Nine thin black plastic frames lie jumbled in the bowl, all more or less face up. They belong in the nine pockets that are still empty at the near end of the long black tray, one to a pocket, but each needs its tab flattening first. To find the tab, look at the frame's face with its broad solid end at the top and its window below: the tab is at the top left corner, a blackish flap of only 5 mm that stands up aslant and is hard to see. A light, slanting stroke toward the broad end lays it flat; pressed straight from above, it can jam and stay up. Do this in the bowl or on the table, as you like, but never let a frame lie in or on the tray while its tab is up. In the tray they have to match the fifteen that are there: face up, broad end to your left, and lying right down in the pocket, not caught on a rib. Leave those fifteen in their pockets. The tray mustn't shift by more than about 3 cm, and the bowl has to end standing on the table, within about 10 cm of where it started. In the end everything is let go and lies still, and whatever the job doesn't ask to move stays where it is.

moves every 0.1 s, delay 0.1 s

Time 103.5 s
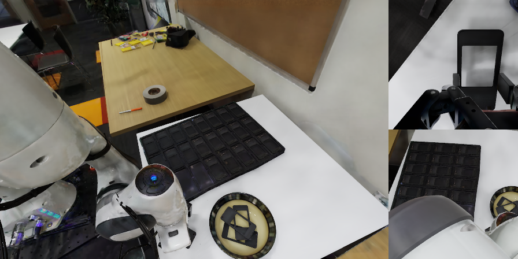C546 R473668296499600500543500590051e427503292

R502516499500490499490
R502512499
R501506501
R501504500
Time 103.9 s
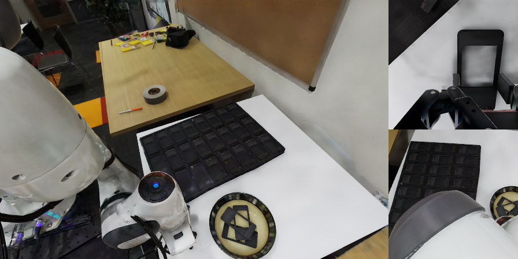C546 R474673295500600500535500594051e430507292

R501503500500500500514
R501502500500500500512
R501501500500500500512
R500501500500500500505
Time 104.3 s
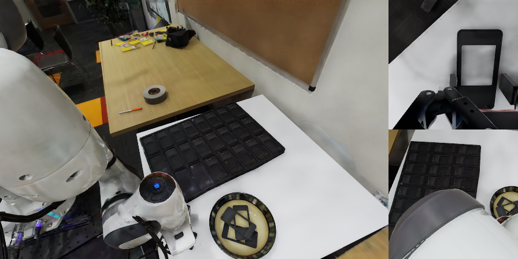C546 R474673295500600500535500594064e431508292

R500496500
R500491500
R504490493
R506494485
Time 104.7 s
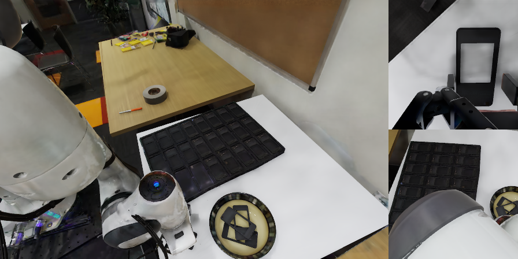C546 R474671295500600499535500594063e430507291

R505499488
R507502493
R508502496
R510502492
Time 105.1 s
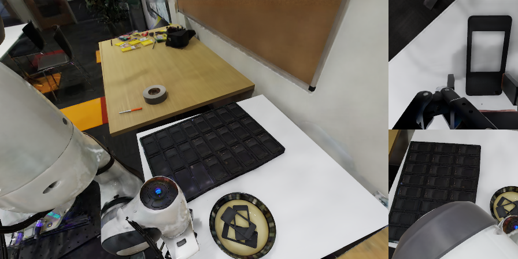C546 R477671290500600499535501594063e428506288

R505502494
R504503499
R505504500
R504504499
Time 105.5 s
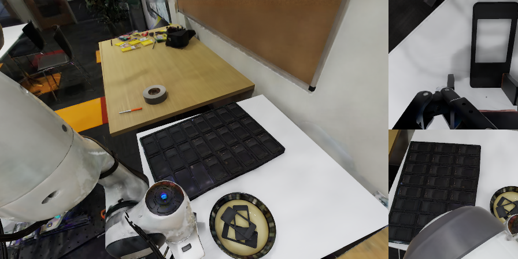C546 R479672289500600500535500594063e429508287

R504504499
R504504499
R504505499
R502505499
